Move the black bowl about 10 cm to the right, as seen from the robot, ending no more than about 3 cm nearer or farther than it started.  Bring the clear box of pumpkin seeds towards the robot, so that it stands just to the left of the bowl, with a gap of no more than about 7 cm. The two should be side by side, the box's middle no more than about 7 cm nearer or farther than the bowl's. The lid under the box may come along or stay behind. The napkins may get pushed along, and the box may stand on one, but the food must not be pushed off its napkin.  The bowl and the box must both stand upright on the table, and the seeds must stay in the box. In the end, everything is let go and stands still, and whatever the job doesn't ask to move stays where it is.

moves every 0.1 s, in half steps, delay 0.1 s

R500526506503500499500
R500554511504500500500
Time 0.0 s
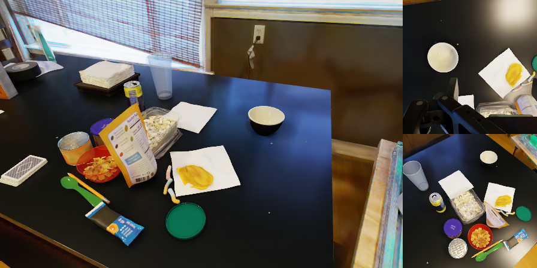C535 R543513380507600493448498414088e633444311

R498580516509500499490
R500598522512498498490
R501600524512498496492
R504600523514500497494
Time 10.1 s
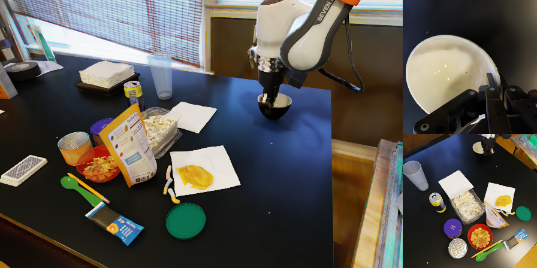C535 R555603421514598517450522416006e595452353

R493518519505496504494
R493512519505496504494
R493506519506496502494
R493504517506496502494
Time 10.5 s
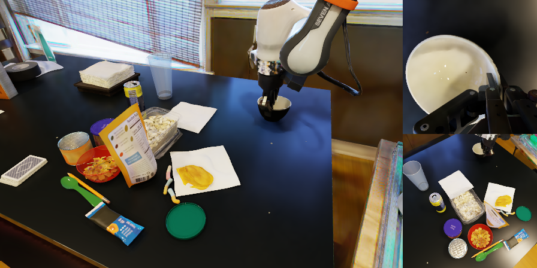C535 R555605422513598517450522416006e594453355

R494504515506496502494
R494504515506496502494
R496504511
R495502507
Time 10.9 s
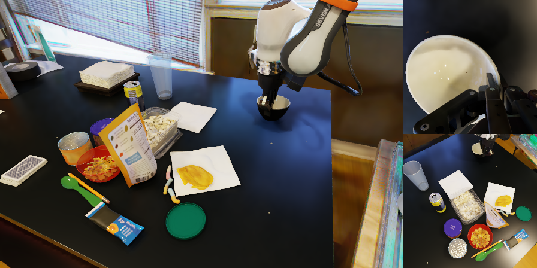C535 R554605423512597519452522415006e593454355

R495502502
R496502499
hold
hold
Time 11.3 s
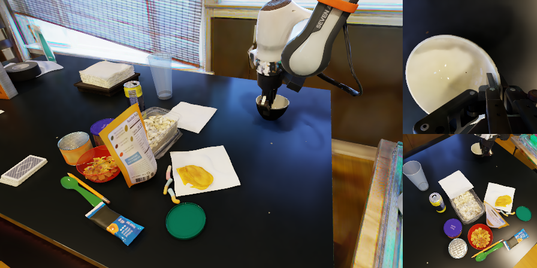C535 R554605424512597520452523416006e593454355

hold
hold
hold
R501500498500500500529
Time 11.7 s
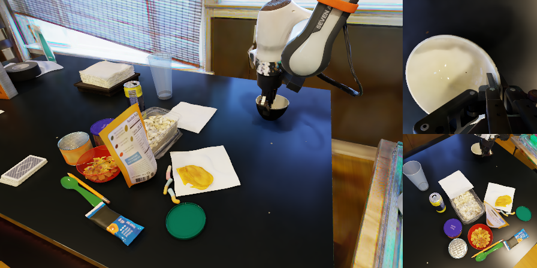C535 R554605424512597520451523416007e593454355

R501500498500500500529
R501498498500500500528
R501496498500500500518
R498468493500500500508
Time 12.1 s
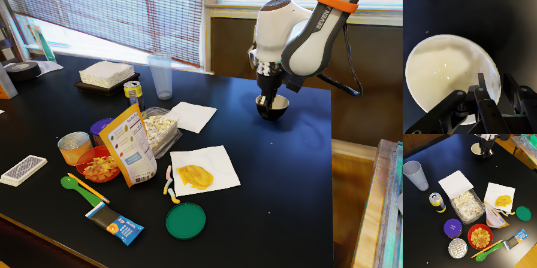C535 R553605424512597520451523416036e593454355

R494438487
R471404480497500503500
R452378470493502502500
R433396469486500503500
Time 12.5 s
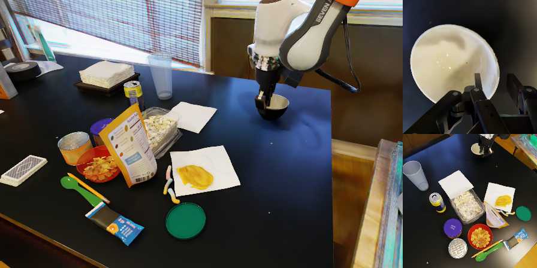C535 R549597424510597521449523417035e595452351

R421426476481498503500
R417460482479496505500
R440486487481496503500
R435498492480494503500
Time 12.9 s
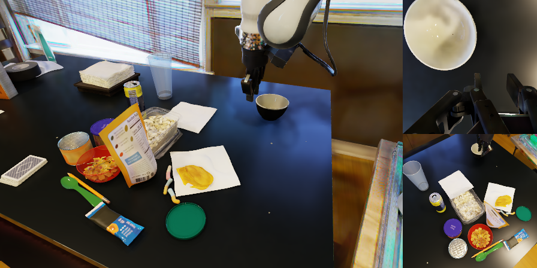C535 R535587422506599515448516416035e595450347

R427504495480494503500
R412504495477496504500
R427504495480496503500
R422504495479496505500
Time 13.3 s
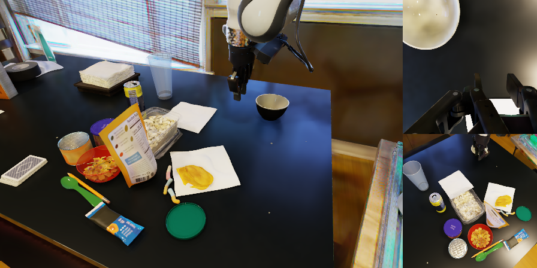C535 R524587422503599510448510415035e591453351

R416502495478494506500
R405500495476494508500
R423500493478494506500
R420500495478494506500
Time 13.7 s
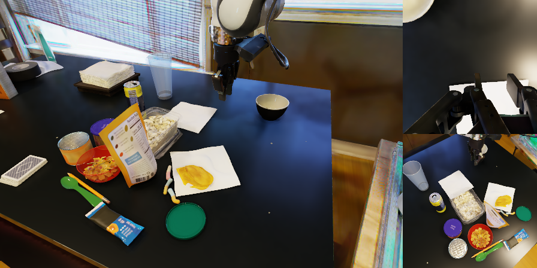C535 R514587422500600504448503415035e587456354

R416502495478494506500
R404500492476494508500
R421498493478494506500
R417498493477494508505
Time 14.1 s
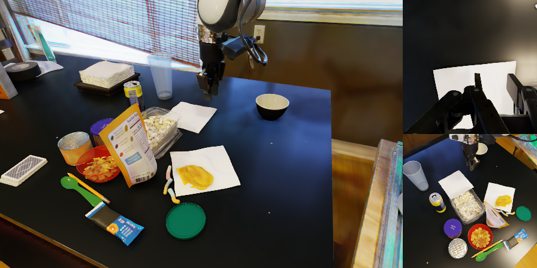C535 R502587423497600498448497414035e582461359

R412498494477494508505
R402498494475494509500
R419498492477494508500
R415498492477494510500
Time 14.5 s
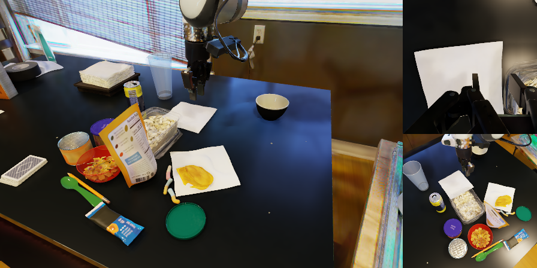C535 R491587423494600492449490415040e578467363

R415498492477494510500
R413494492477494510500
R417494491479494509500
R437494490482494508500
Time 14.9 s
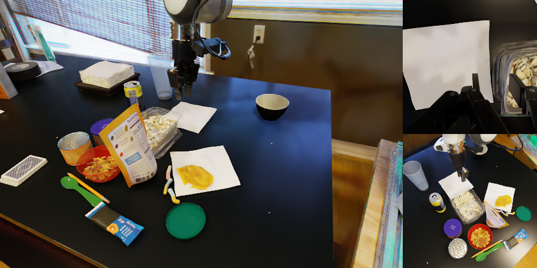C535 R480587424491599486449484416040e573473367

R449494488482494508500
R456492487482494508500
R459490488484494507500
R464490488484494507500
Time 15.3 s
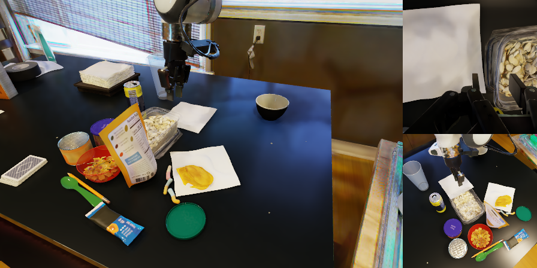C535 R474588424489598483449480416040e570478369

R466490487484494507500
R469490486484494507500
R470490484484494507500
R470490484487494506500
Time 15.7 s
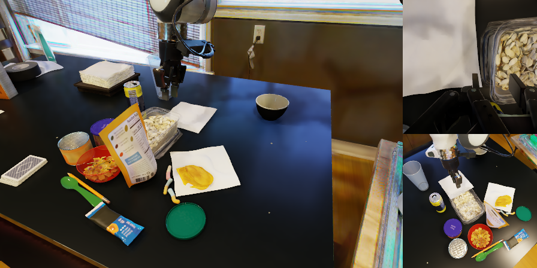C535 R471588425488598481449478417040e569481370

R476488484487494506500
R483488483487494506500
R488488482488494504500
R491488484488494504500
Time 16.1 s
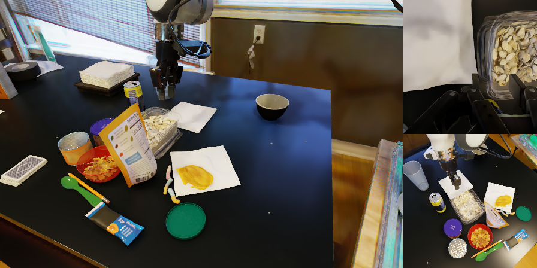C535 R469588425488597481450477417040e568483371

R493488484490494505500
R494488483490494505500
R495490485491494505500
R497494490492496503500
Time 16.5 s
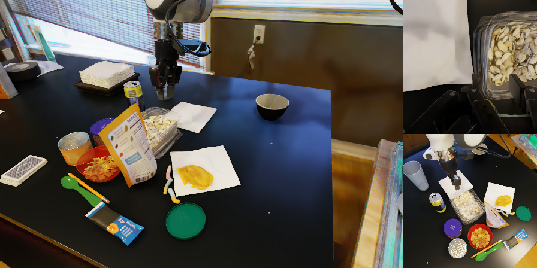C535 R468587423487597477451474417040e568484371

R500496496
hold
hold
hold
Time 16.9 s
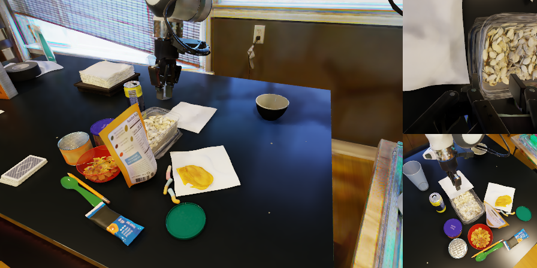C535 R468586422486596475453472417040e568484371

hold
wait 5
R507528498
R512554496503504499500
R511574494
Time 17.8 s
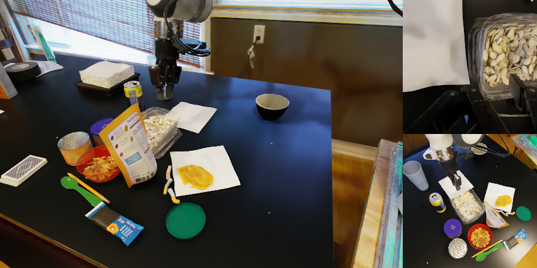C535 R468590422487596474452471417040e567485372

R507586492
R501578492
R497564492
R494546493
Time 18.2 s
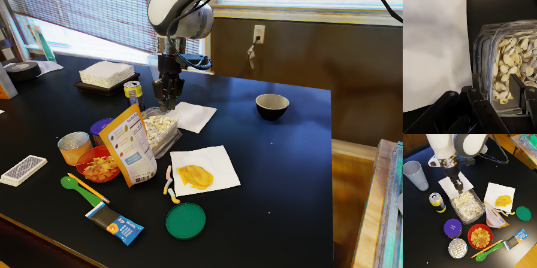C535 R469601420487596473451471418040e566488373

R493532495506500502500
R494518498506500502500
R496510500506500502500
R497506503506502502500
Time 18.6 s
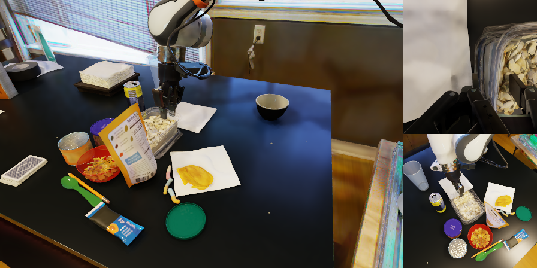C535 R469603419487596473451470418040e565490373

R497506503506502502500
R499506502506500502460
R503504499504500501460
R504502500503500499463
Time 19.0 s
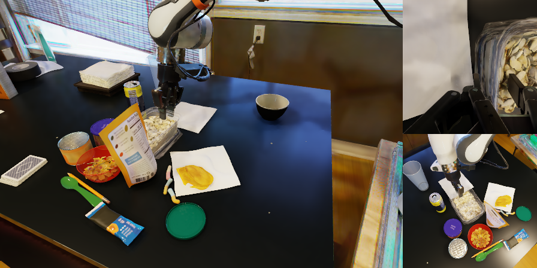C535 R468604420486596475451471418027e565490373

R506498500501500498473
R508498501501500498484
R509502499501500498491
R509500499501500498491
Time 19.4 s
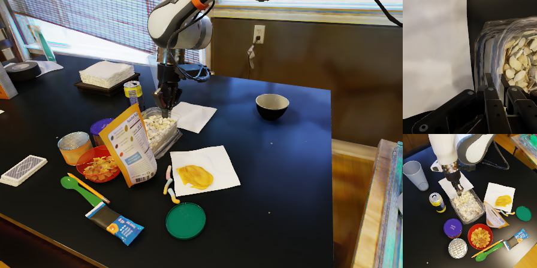C535 R467604420485596476451472418009e565490373

R509502499501500498491
R506502500
R504502500
hold
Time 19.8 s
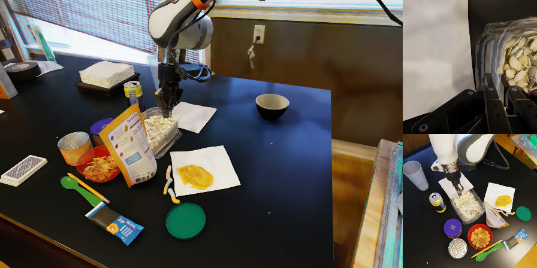C535 R468604420486596476451472418009e565489373

hold
R502486501
R502472501
R505456509
R509438516
R513430527
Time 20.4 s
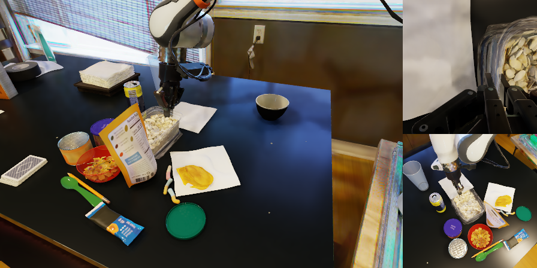C535 R469602421486596477450473417009e566488372

R518426531
R513440522
R506456511
R497470501
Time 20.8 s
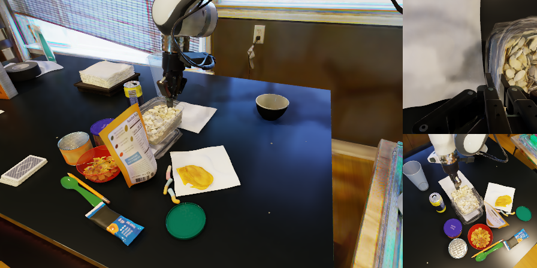C535 R472596426486597478450474417009e568485372

R493478495495498502491
R491478494495498502491
R491478494495498502491
R491478494
R490480498
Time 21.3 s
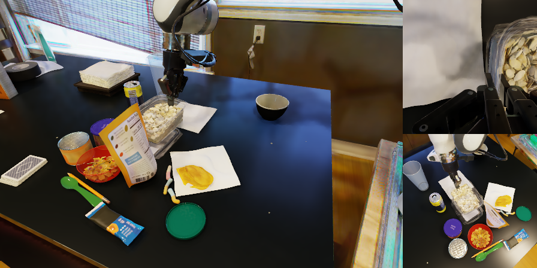C535 R472594425486596477451473417009e568484372

R493486502
R495494502
hold
R498506499
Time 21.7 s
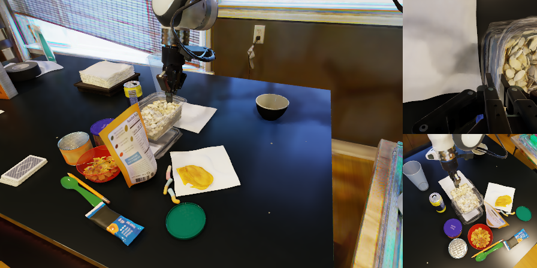C535 R472592425486596476451472417009e569484373

R498506499
R498506499
R498506499
R498506499
R498506499
R497504501
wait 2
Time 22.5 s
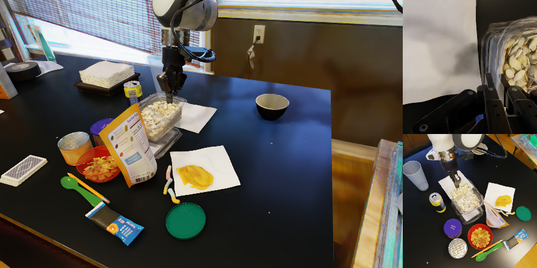C535 R472593425486596475451472418009e569484373

R497500503
R497500503
R525500497500498500491
R553500491
R581500485500496500491
R605496479503496499491
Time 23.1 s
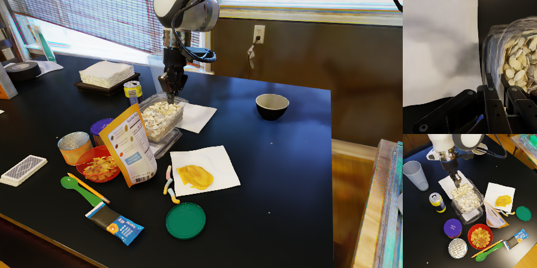C535 R475594425486596474452471417009e570483373

R614490472503494499491
R619486465504494500491
R619484461504494501491
R621484459504496501491
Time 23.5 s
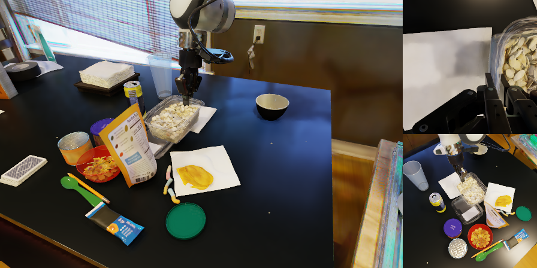C535 R489595423487596473455471416009e576476372

R593486466
R593486466504498500491
R593488466506496500491
R603490463506494502491
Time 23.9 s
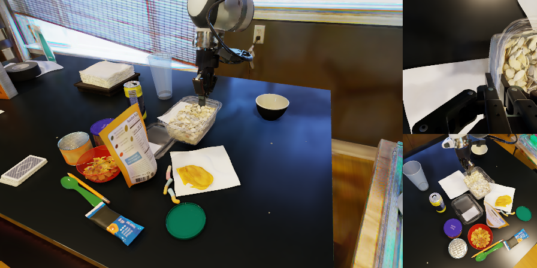C535 R501594420488596473456470415009e582468369

R583490470504496501491
R589488470
R593486472506496500491
R602488469506496500491
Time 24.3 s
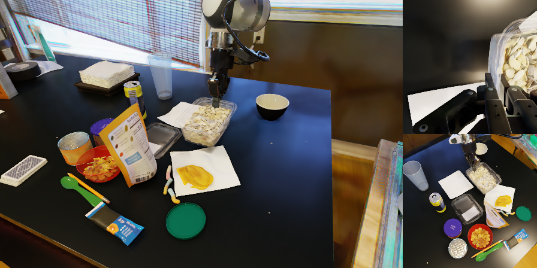C535 R512595418488595472458470414009e587463366

R582488472506496500491
R584488471506496502491
R591488471506496502491
R602488469506496500491
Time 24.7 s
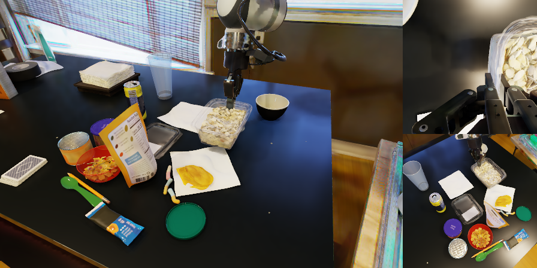C535 R523595415489595472461470413009e592459363

R583488475506498500491
R586492473506496500491
R587496474506496500491
R590500473506496500491
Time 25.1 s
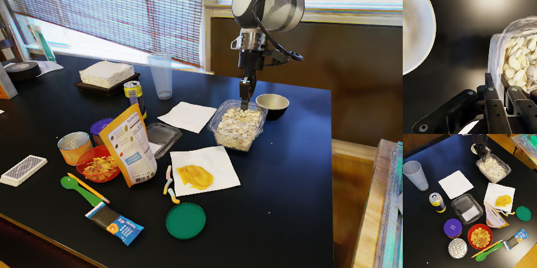C535 R536595412489595471463469412009e596455360

R580512478506496500491
R566518481506498500491
R549522485506498500491
R535516488506500500491
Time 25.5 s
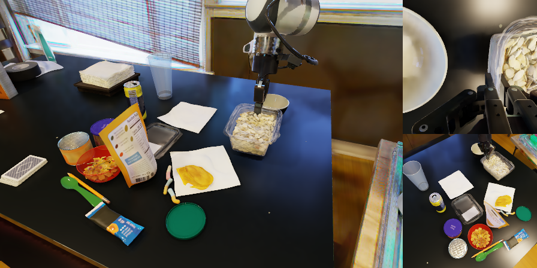C535 R544598410490595471464470412009e598454359

R523516490506500500491
R517516494506500500491
R515518495
R512520496
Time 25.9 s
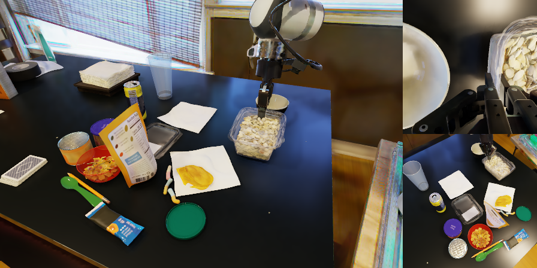C535 R546600409490596472464470411009e598454359

R512524498
R512524498
R511522500
R511516500
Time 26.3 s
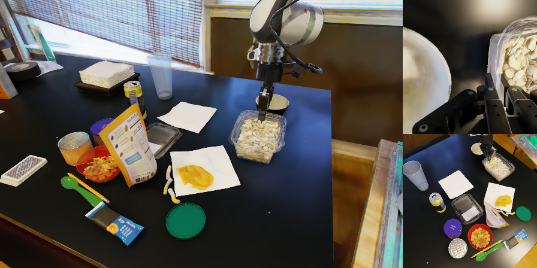C535 R546603409490596472464470411009e598455360

R509510499
R509506499
R509506499
R509506499
R509506499
R509506499
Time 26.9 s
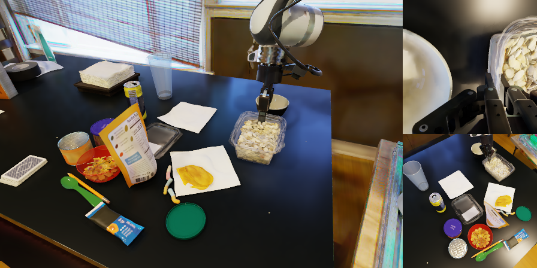C535 R546604409489596473464471411009e598455361

R509506499
R507504498
R505502498
R505500498
